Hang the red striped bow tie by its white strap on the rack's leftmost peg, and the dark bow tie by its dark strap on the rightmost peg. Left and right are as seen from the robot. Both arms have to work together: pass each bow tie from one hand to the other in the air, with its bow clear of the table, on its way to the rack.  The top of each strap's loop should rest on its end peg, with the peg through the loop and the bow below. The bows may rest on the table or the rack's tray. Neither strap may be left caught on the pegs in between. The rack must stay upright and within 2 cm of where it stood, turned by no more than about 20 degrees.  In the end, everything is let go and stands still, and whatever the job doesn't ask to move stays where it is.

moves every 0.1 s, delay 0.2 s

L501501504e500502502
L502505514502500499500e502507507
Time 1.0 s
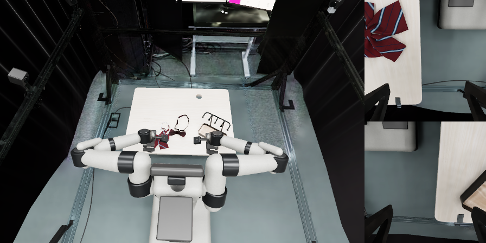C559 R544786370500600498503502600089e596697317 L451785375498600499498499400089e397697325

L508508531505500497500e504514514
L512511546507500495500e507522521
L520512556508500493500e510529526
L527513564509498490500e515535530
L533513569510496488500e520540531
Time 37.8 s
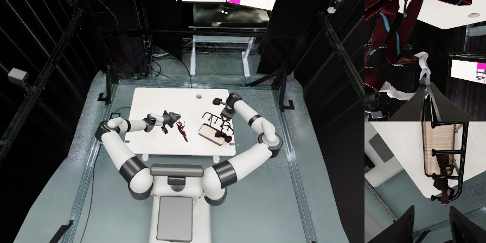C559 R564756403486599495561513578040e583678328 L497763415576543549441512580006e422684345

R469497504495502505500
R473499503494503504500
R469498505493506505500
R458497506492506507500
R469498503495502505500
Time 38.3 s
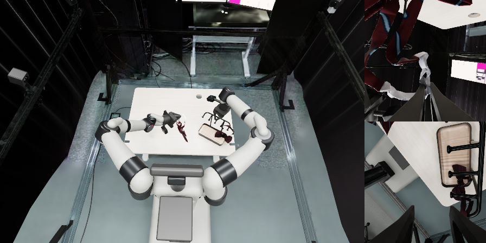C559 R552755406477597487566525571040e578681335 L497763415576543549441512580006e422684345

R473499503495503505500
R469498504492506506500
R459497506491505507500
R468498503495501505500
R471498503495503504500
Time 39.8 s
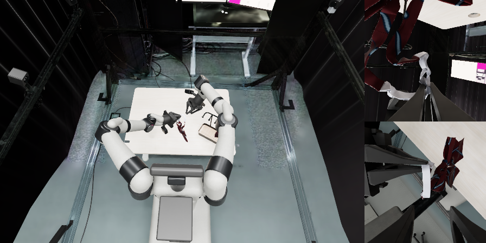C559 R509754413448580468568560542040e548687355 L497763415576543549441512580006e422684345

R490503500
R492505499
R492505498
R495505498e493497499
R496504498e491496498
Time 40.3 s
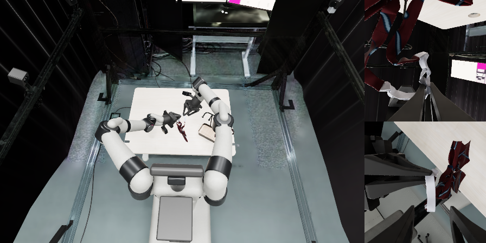C559 R505757412447579468568562540040e544688356 L497763415576543549441512580006e422684345

R497503501
R493500501
R494503500
R496502501
R497501501e495499499
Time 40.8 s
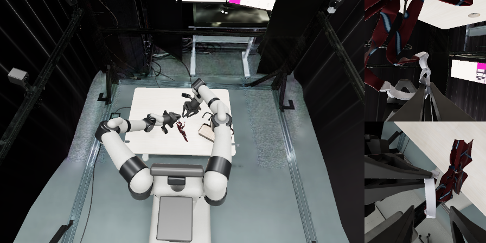C559 R504759411447579467568562539040e543687356 L497763415576543549441512580006e422684345

R497500501
R497499501
R496498502
R496498502
R497499501
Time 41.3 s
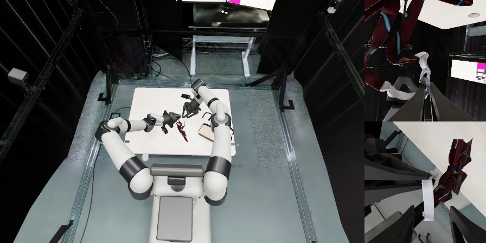C559 R504760410448579467568562540040e542687356 L497763415576543549441512580006e422684345

R498499501
hold
hold
hold
hold
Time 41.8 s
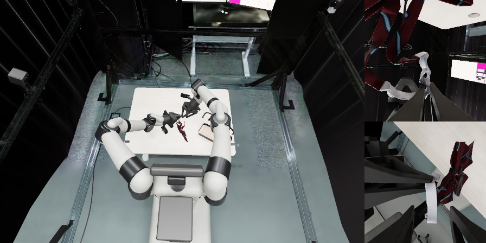C559 R503760411447579468568562540040e542687356 L497763415576543549441512580006e422684345

R501500500500500500461
R501500500500500500461
R501500500500500500476
R501500500500500500492
R501500500500500500492
R500500500500500500492
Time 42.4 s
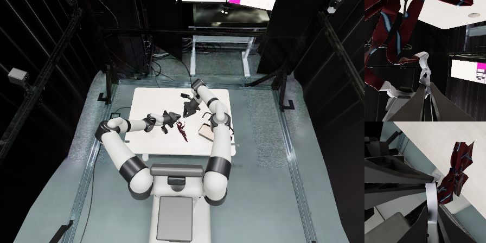C559 R503760411447579468568562540009e542687356 L497763415576543549441512580006e422684345

hold
hold
hold
hold
L500500500500499500527
L500500500500499500527
L500500499500500500520
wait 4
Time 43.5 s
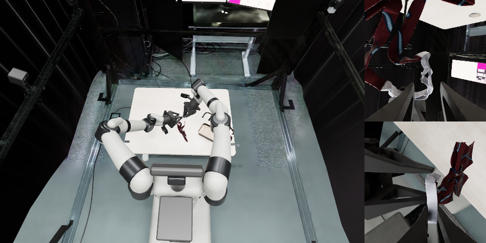C559 R503760411447579468568562540009e542687356 L498763415576542549441512580031e422684345

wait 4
R507504505
R515508510501499499492
R517509508503497496492
R514509502504495495492
R513506499508492492492
R517503499511491489492
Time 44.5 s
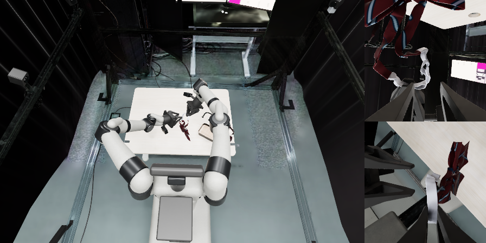C559 R508762414450581469568559544009e542687356 L498763415576542549441512580031e421684345

R519499498512490488492
R518500498513490488492
R517500498513490488492
R518500497512490488492e511484489
R516500497511491489492
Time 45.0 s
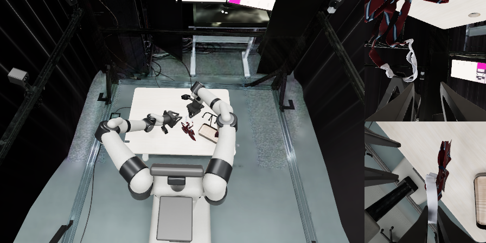C559 R514763412473594478567535566009e548682353 L498763415576542549441512580031e421684345

R513499498510493491492
R510500499508494493492
R509501499504497496492
R508501499503498496492
R508501500504497495492
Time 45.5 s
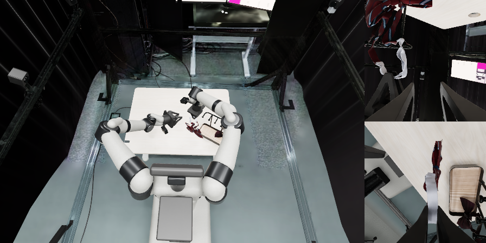C559 R519763411490599491560513579009e552677349 L498763415576542549441512580031e421684345

R508501498505496495492
R509501499505496495492
R509500499505496495492
R506500499503497497492
R504500499
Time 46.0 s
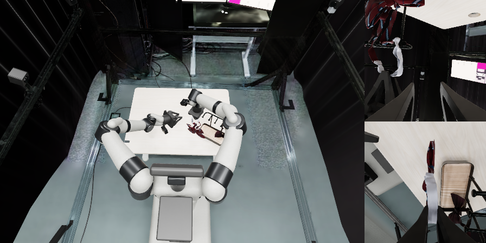C559 R522763410498600498556503583009e554675347 L498763415576542549441512580031e421684345

R504501501
R504502500
R503502500
R503502499
R502501500
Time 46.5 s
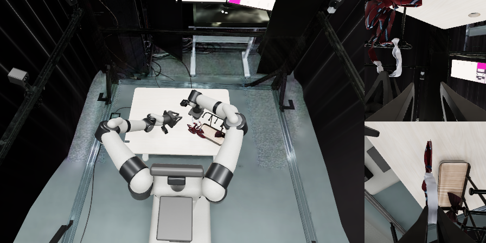C559 R522763410499600499554501584009e554675346 L498763415576542549441512580031e421684345

hold
hold
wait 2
R500511498
R499522497500501500492
R501525499
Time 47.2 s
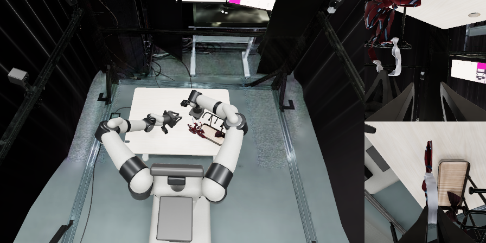C559 R523764410500600500554500584009e554675347 L498763415576542549441512580031e421684345

R502522502
R507511513
R510506519
R511503521
R510502522
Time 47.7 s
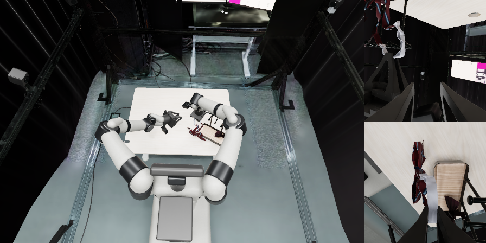C559 R526772414500600500555499583009e555680349 L498763415576542549441512580031e421684345

R509502520
R507502516
R504502512
R502504509
R502505507
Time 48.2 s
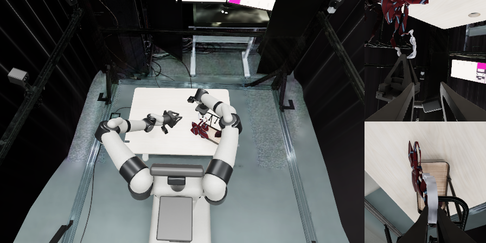C559 R534772424501600501556499583009e551683351 L498763415576542549441512580031e421684345

R501505506
R500503505
R498504502
R498505500
R498506499
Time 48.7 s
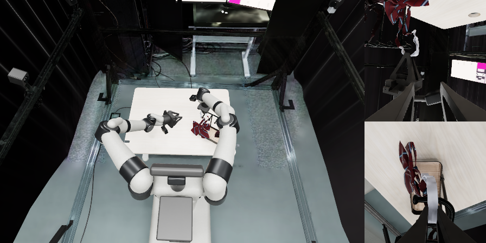C559 R537773428501600500555499583009e549685353 L498763415576542549441512580031e421684345

R499506500
R499506501
R499504501
R497502500
R496500500
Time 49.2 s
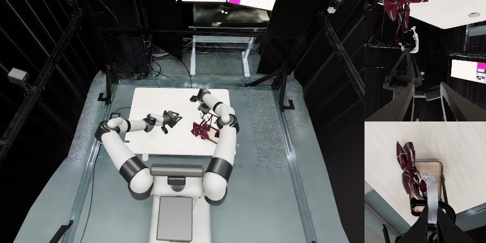C559 R538776427500600499556500583009e549686353 L498763415576542549441512580031e421684345

R496500500
R496500500
R496500500
R498500500
hold
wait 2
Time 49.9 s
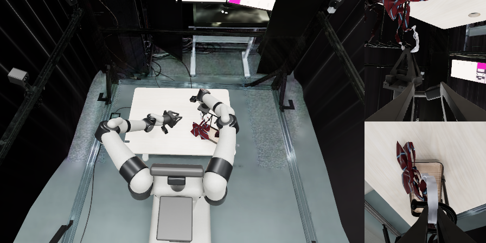C559 R537776427500600499555500583009e549687353 L498763415576542549441512580031e421684345

R499500500500501500514
R499500500500501500511
R500500500500501500509
hold
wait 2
R501481500
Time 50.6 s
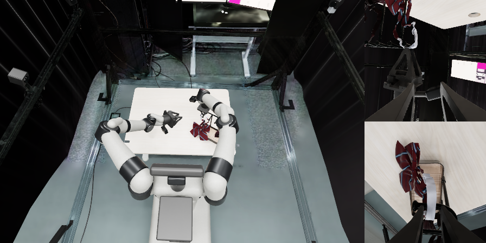C559 R537776427500600499555500583019e549686353 L498763415576542549441512580031e421684345

R501462500
R499449501
R502448501
R502470499
R502490498
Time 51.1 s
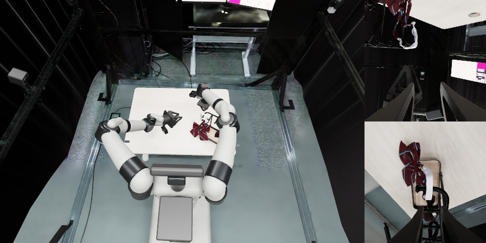C559 R536762428500600500556500583019e548680351 L498763415576542549441512580031e421684345

R502502496
R502503496
R503502497
R503502497
R502501498
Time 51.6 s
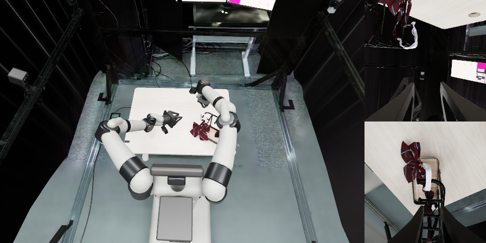C559 R536757428500600501556499583019e548676349 L498763415576542549441512580031e421684345

hold
hold
hold
hold
hold
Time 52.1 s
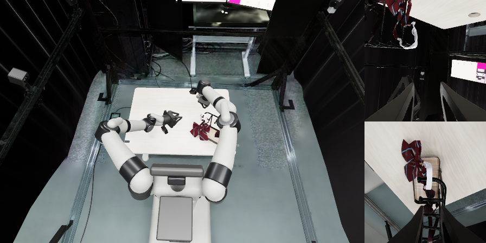C559 R536757428500600500556500583019e548676349 L498763415576542549441512580031e421684345

hold
hold
hold
hold
hold
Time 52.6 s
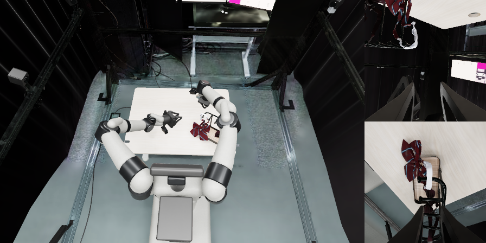C559 R536757428500600500556500583019e548676349 L498763415576542549441512580031e421684345

hold
hold
hold
hold
hold
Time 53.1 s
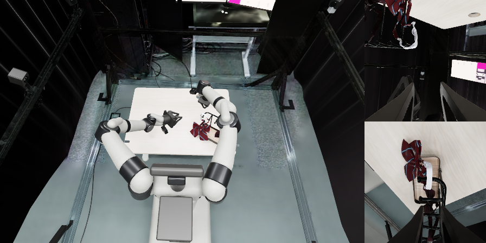C559 R536757428500600500556500583019e548676349 L498763415576542549441512580031e421684345

done
